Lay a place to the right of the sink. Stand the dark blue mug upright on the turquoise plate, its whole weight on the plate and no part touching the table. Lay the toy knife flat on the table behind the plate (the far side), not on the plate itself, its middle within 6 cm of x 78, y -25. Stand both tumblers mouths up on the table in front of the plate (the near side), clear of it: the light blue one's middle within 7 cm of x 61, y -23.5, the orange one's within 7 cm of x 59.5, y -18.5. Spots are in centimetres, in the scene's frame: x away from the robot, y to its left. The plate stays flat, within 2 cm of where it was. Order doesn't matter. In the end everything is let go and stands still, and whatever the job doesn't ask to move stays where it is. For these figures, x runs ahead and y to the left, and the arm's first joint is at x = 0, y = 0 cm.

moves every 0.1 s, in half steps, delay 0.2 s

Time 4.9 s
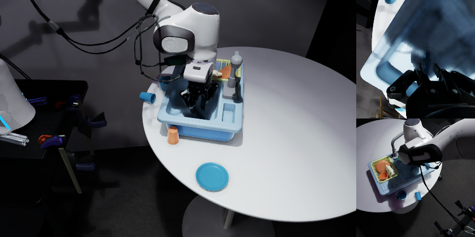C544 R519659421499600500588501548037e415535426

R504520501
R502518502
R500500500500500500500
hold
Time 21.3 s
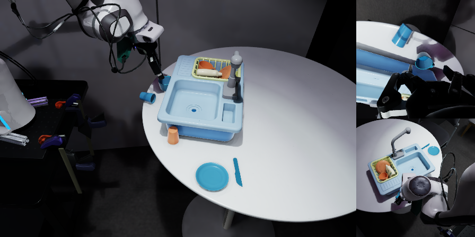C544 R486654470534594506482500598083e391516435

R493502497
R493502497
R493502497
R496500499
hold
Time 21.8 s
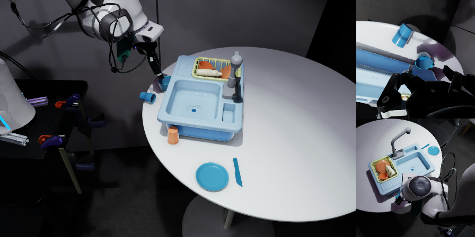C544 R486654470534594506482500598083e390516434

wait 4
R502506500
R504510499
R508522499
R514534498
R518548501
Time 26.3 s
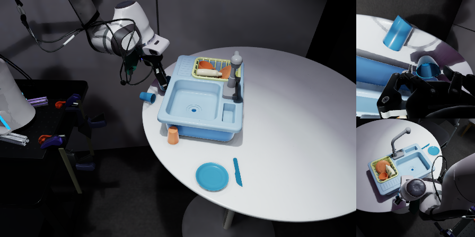C544 R490666470533594506482500598083e401524439

hold
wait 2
R502500500502500500460
R502500500502500500460
R502500500502500500460
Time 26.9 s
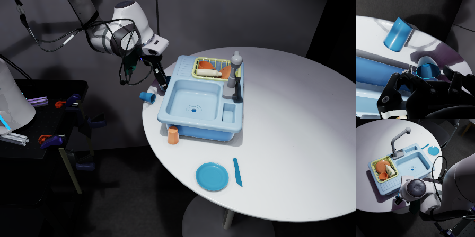C544 R490666470533594506482500598082e401523439

R500500500502500500460
R500500500502500500460
R500500500500500500460
R500500500500500500460
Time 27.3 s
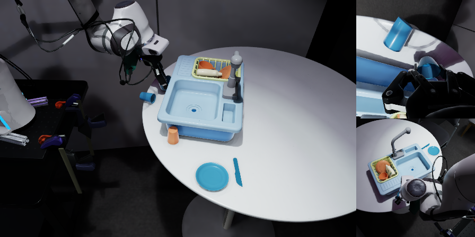C544 R490666470533594506482500598059e401523439

R500500500500500500460
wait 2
R498492500
R494486501
R488462502
R482442503
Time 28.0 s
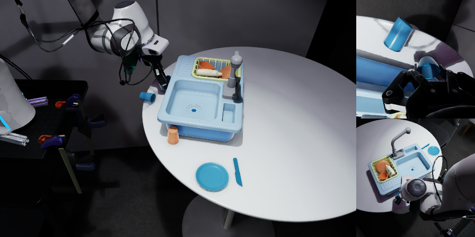C544 R490666470533594506482500598059e400523438

R475416494
R471400485
R467390461
R464386444494498503490
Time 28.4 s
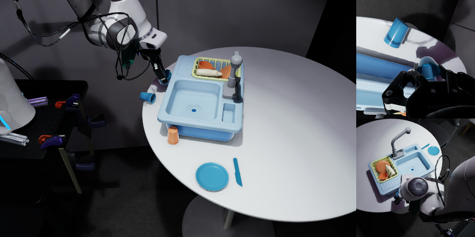C544 R489657471534594508483498599059e394518435

R466398415494498503490
R471408395494496503490
R481432392494496501490
R490450396494496501490
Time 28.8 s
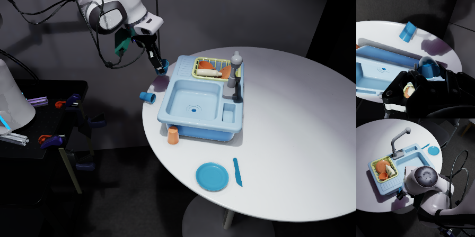C544 R486641462534594508484498599059e380511432

R496464411496496503490
R505474416
R514478416
R519480415
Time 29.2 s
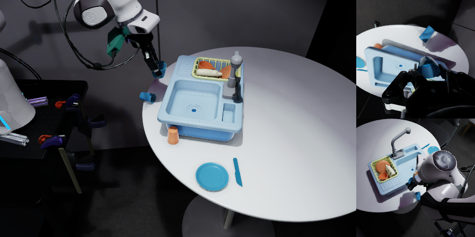C544 R485635446534594506484500599059e371508431

R526484416
R532484417
R539484420
R544488419
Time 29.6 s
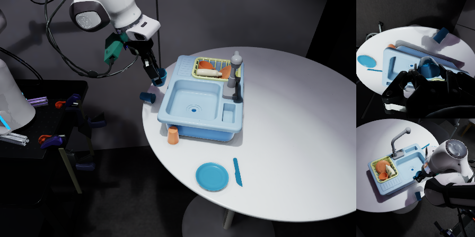C544 R487633431534594505485501599059e370508429

R549494420
R551500422502496502490
R557506421503496504490
R559510420505494503490
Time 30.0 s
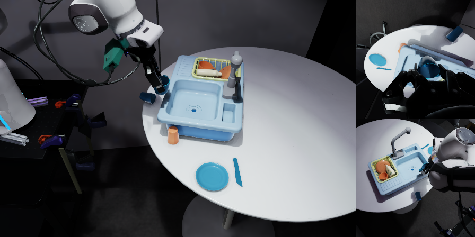C544 R490631418535594504485502599059e372509427

R561512420505494503490
R565514419505494503490
R566516417504496501490
R567518421504496501490
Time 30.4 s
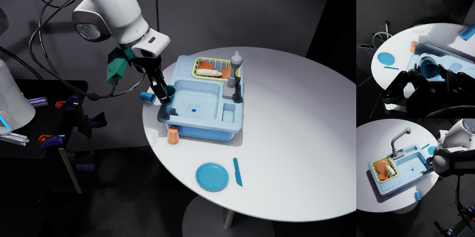C544 R495632405534594504484502599059e377510423

R569522421504496501490
R571524420505496503490
R571526420505494503490
R573532420503494504490
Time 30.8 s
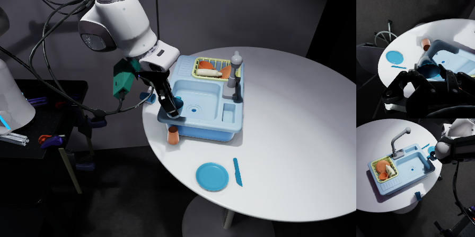C544 R501633393534594504485501599059e384513418

R575538420502494502490
R574542424
R574550426
R574556428502496502490
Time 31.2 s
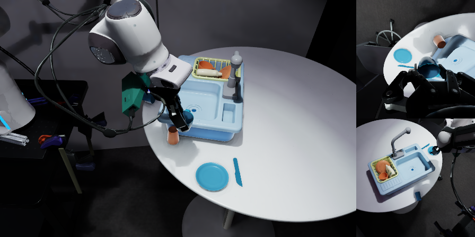C544 R508636381534594504485501599059e391518412

R575558430
R574568436503494504490
R573578440503494504490
R569580445501494504490
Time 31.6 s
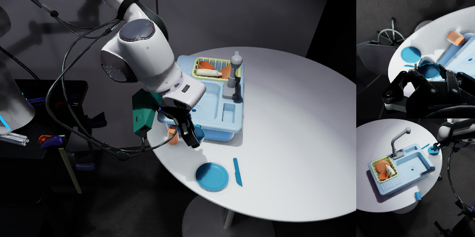C544 R515642371535594505485500599059e399525406

R563586454500494502490
R555584464498494502490
R548578471498494502490
R540564475498494502490
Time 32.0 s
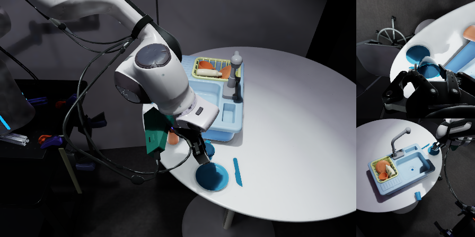C544 R522652365534594506485499599059e406533401

R535556480498494500490
R529550483496494501490
R524546486
R520542488
